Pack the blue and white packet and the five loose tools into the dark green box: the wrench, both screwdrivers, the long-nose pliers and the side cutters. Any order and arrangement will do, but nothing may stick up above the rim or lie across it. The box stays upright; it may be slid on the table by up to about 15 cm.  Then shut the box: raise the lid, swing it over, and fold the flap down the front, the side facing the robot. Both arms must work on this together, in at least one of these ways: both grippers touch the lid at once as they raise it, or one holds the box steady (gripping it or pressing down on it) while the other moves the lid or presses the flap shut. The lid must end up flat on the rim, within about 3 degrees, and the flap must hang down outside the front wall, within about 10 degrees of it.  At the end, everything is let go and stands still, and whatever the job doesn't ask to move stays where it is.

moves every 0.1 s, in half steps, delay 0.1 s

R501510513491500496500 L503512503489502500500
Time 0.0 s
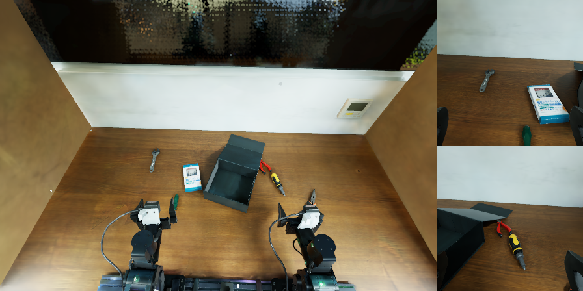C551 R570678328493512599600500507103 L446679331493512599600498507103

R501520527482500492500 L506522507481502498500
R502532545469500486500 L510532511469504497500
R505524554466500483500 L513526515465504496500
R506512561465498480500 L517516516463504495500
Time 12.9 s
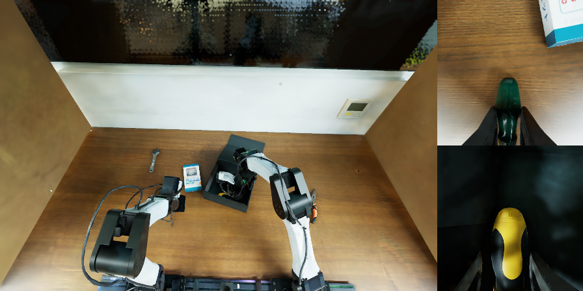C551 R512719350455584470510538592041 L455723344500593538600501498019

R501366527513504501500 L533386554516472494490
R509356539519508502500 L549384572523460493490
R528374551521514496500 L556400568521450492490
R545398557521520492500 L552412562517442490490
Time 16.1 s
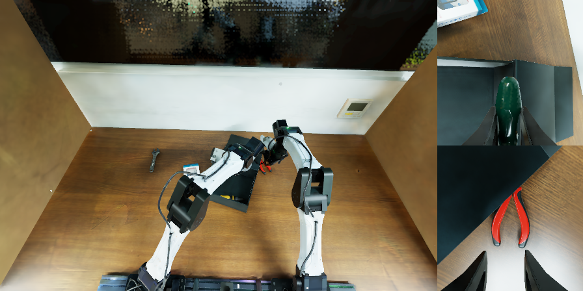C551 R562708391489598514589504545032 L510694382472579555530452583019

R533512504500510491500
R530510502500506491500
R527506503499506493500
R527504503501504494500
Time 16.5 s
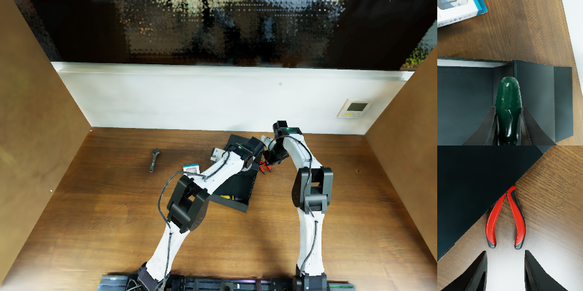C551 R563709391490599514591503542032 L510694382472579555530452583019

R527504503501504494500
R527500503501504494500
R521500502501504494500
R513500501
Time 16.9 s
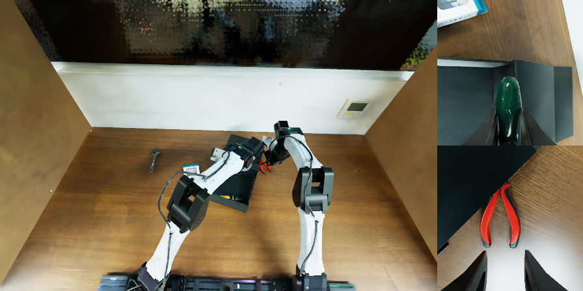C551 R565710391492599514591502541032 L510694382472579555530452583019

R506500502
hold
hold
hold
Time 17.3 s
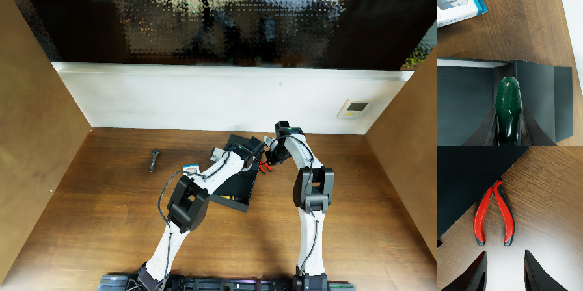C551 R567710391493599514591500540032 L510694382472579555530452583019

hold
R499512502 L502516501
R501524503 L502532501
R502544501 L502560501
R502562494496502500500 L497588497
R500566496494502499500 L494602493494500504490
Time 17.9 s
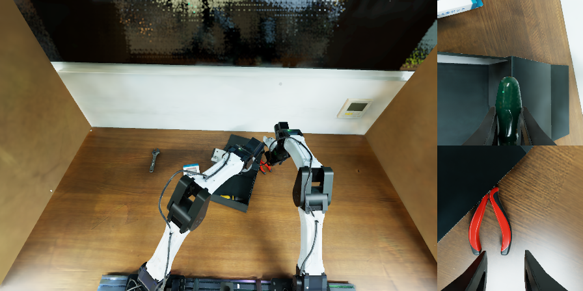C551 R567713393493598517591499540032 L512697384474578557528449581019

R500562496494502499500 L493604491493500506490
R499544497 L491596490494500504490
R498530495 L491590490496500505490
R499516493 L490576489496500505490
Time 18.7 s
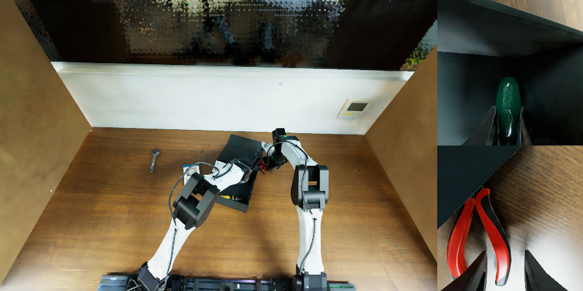C551 R567723394494599515592500539032 L512718384473578556529451582019

R498504495 L491518492
R497502497 L491518492
R497502497 L491518492
R497502497499500502468 L492514494497500503514
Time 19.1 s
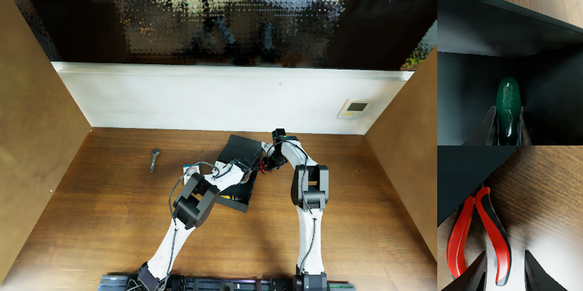C551 R567724393494599515592500539032 L512719383473578556529451582019

R497502497499500502468 L495510496499500502513
R500502496498500499489 L496506498499500502511
R500502496498500499488 L496504498
R500502496498500499488
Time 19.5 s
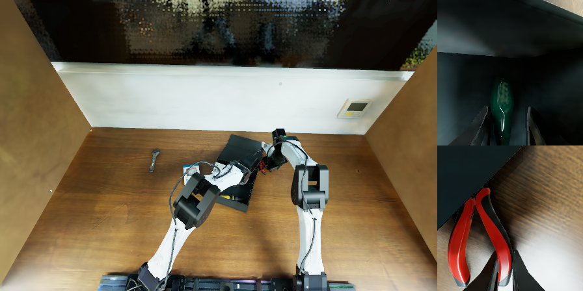C551 R567724393493599515592500539013 L511721382473579555529452583031

R500502496
R508502482 L498482499
R516500468 L498462499
R523498453 L501432503
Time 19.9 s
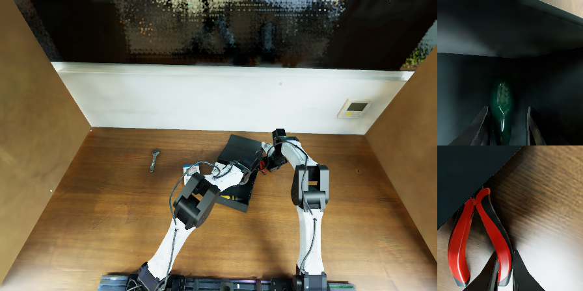C551 R567724393493598516592500539013 L511721382472579555529453583031

R532496442 L508402508504500495500
R534494443 L514376517510500491500
R530482450 L517360521515502485500
R526472455 L517346521521504483500
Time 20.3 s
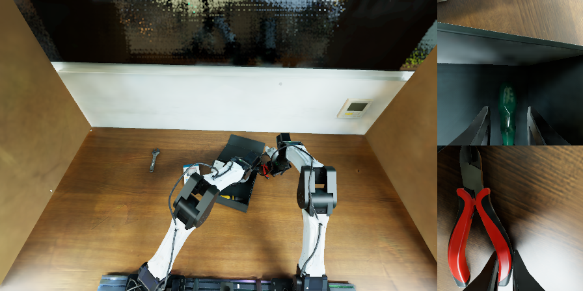C551 R570724386493599515593501538013 L509716380468580551532459585031

R524460460 L516338518521506481500
R521458472 L515364515518506484500
R503426477505486498490 L497374516519514486500
R485392480507474499490 L480380515518522488500
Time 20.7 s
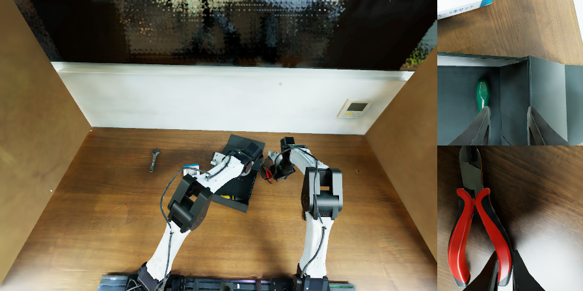C551 R573723379493599511592502538013 L510701382473578556532452582031

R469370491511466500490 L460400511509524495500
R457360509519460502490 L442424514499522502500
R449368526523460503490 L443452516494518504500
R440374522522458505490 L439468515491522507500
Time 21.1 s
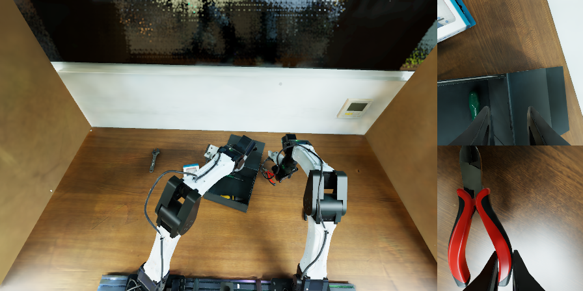C551 R571713373494600505587503549013 L504691384477576561539450577031

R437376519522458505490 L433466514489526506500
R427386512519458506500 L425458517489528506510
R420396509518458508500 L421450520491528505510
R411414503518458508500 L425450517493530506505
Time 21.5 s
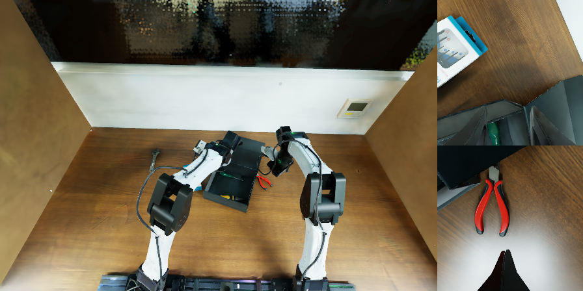C551 R563703373493600504577503564000 L492693387476580555549461578038

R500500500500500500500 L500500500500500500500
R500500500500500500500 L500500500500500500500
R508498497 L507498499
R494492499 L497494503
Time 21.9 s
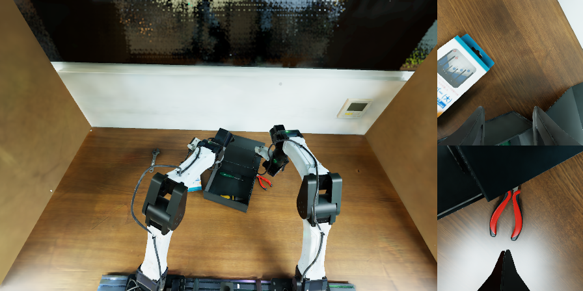C551 R559701372493600503572503570000 L487694388476581553554466577040

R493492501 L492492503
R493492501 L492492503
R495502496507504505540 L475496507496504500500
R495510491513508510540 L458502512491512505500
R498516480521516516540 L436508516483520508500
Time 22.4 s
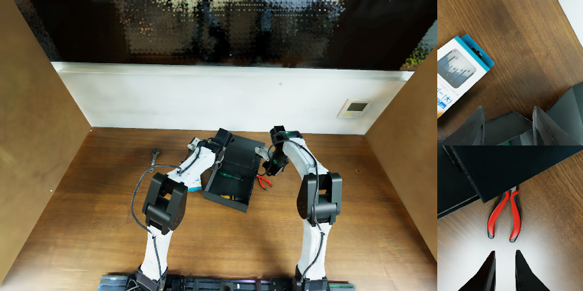C551 R559705372493600504572502569028 L485694388475581553554467577040

R501496478532524523533 L427514516478530510500
R502490479536528527523 L427518516476536511500
R502498479536528529507 L429522513474540510500
R492518488523520523500 L433524512472544510500
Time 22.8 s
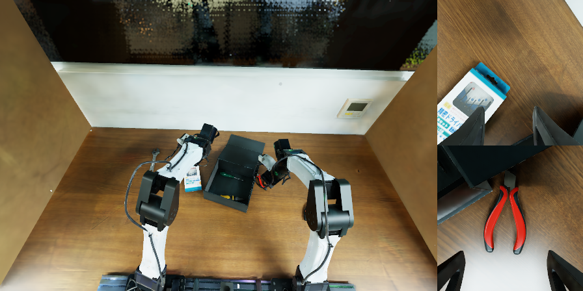C551 R560712369486597521579498561071 L472695391475584548563477574040

R485530500512512518500 L433524514473546508500
R478530516508506512500 L435518520476546505500
R477538523505502509500 L437508525481546503500
R480540511499500506500 L437502529485548500500
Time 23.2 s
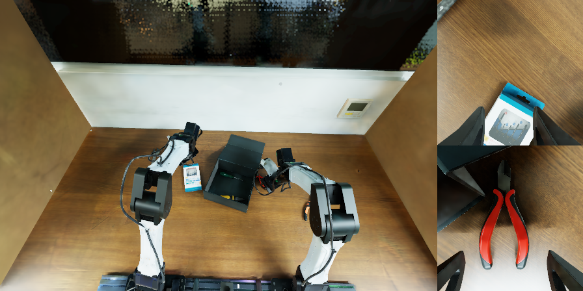C551 R560718370483593531584498554071 L458702392477590538577493564040

R484532502498500506500 L437502529486548498500
R484510502 L437504529486548498500
R485500504 L438504527488548497500
R484500502 L439502530491548496500
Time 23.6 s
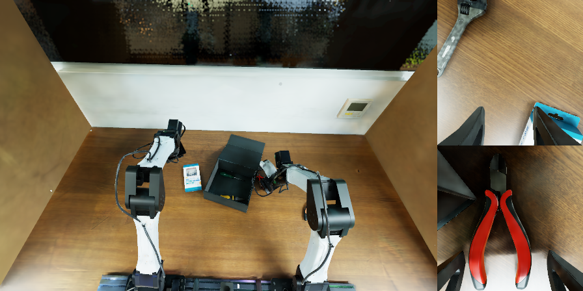C551 R560723371482594530585499553071 L445705395482593532587500549040

R484500502 L437502529493548495500
R484500502 L436502531496550494500
R484500502 L436502531496550494500
R487500501 L436502531499550493500
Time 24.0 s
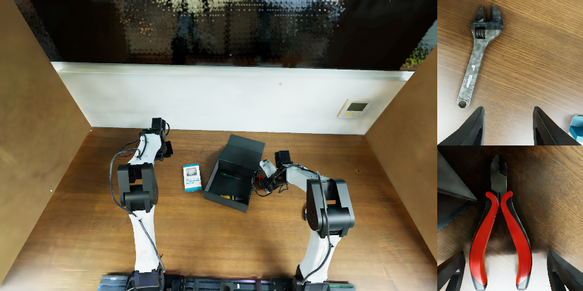C551 R559723371482593531585499553071 L431708398488595528595503530040

R491500500 L438502532501548492500
R493500501501498503460 L446498529503544493500
R494500499501498503460 L455496528506540492500
R507488490499500502460 L479488524508530492500
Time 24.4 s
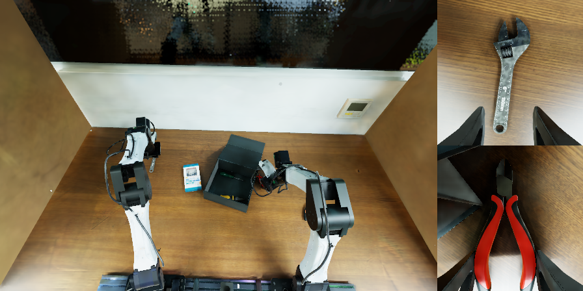C551 R558723371481593531584500554051 L419712400494597525599503511040

R513478480499500502460 L498484519508520492500
R525458467500500500460 L509480515508512492500
R533438455 L511480516508508492500
R534408471 L510482513506506492500
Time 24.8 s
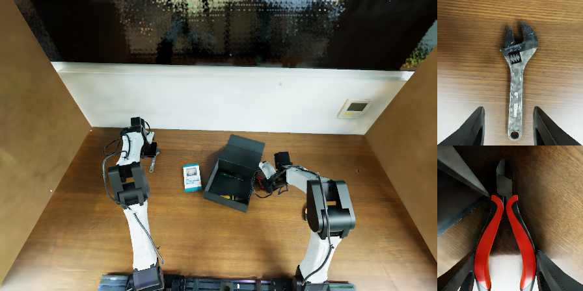C551 R559723367480594527584502554052 L416712401497597526600503503040

R528384495511498500490 L510482513506504492500
R519380511515498500490 L507486509505502493500
R514370528520498500490 L502492505
R512362533522500501490 L502498501
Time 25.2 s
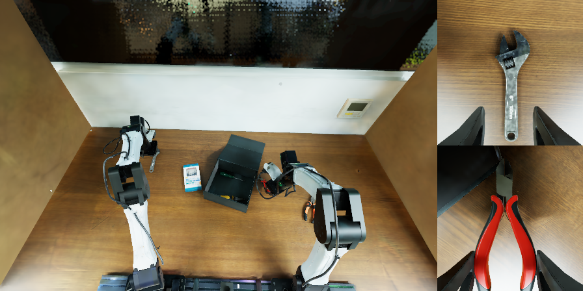C551 R561713360480596522584505554052 L418710403500596528600500501040

R511366531522500501490
R489380530522490501490
R469396526520480500490 L496500498
R446418524517470501490 L496500498
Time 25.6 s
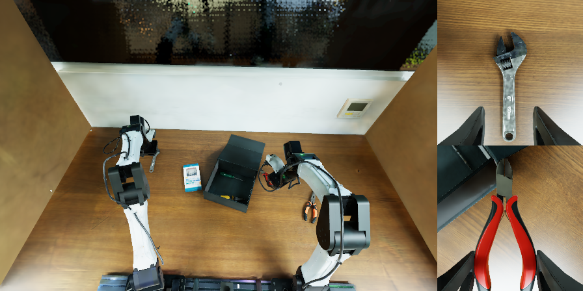C551 R561700362479595523583505555052 L418710403501596529600499500040

R428436521517464501490
R422452518514462502490
R424468515508462501490
R424476515506462501490
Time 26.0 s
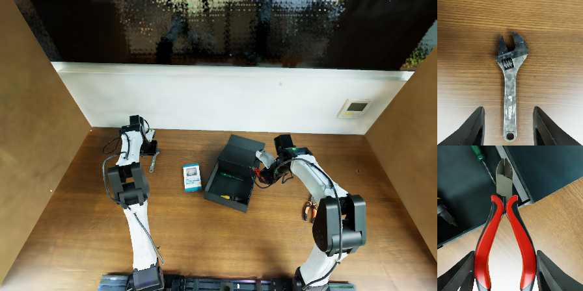C551 R549694364475594523572503569052 L418710403501596529600499501040

R423476517508462501490
R421474516510462502490
R426476516509464504490
R449476513509472504490
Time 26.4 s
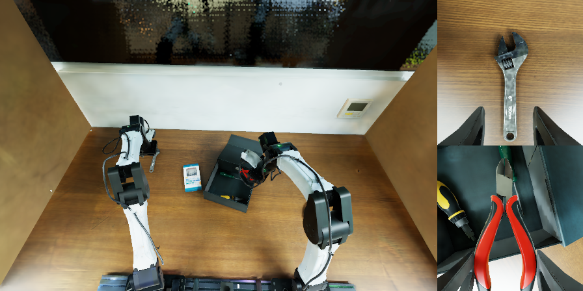C551 R536695364471594517558503582052 L418710403501596529600499501040

R458478512507476503490
R464476513508478501490
R459476515509478504490
R462478512507480503490
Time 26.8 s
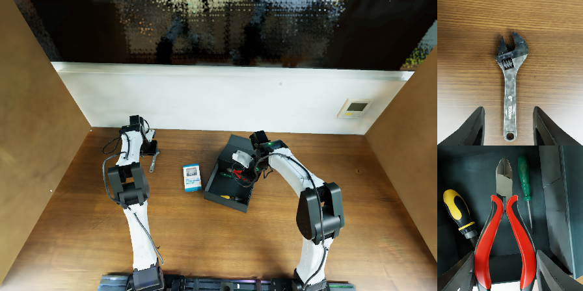C551 R528696365469594514547503588052 L418710403501596529600499501040

R476476511507486503490
R480476511507488503490
R482474512507490503490
R479474513507488503490
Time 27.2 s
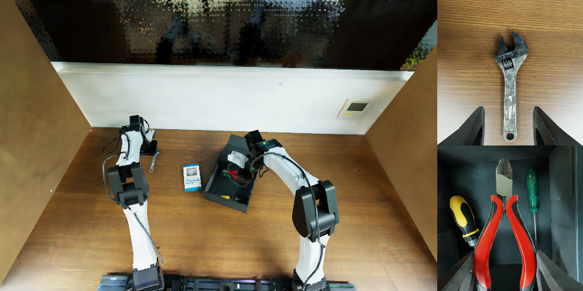C551 R524696365468594512541503591052 L418710403501596529600499501040

R478476510507488503490
R478478510507488503490
R483476510507490503490
R488476512507492503490
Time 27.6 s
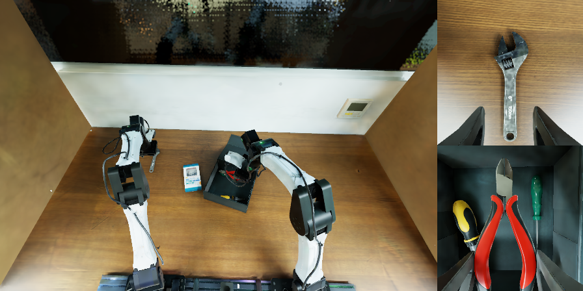C551 R521696365467594510537503593052 L418710403501596529600499501040

R493474510506494502490
R495474511506496502490
R495474511507496503490
R495474511507496503490
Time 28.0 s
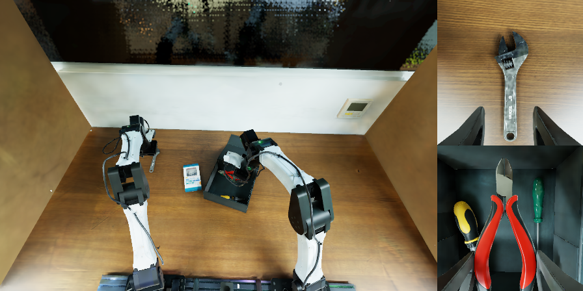C551 R521696365467594510536503593052 L418710403501596529600499501040

R497478507505498504490
R498484504
R501490503
R502492501
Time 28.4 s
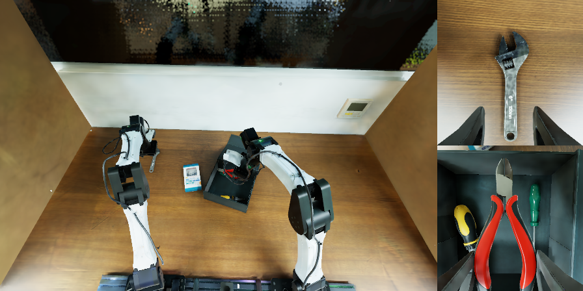C551 R520694366466593511534502594052 L418710403501596529600499501040

R503492503
R502494501
R502494501
R502496501
R500496500
R500496500
R500496500
R500496500
R500496500
R500496500
R500496500
R500496500
R500514500 L501512503
R500532500 L501526507502502501500
R502562496 L503546512
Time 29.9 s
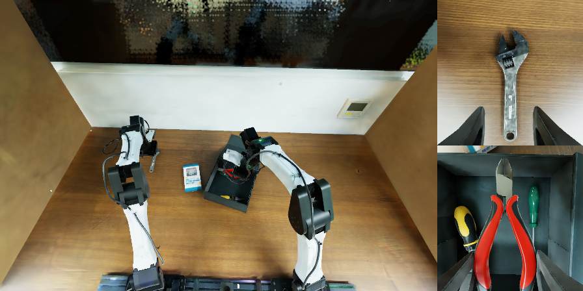C551 R519694367465593512534500594052 L418711403501596528600499501040

R506586487497502497490 L504558515501504503500
R506596485495502496490 L504564515
R509600484493502495490 L506568516
R510604487492504494490 L506556511
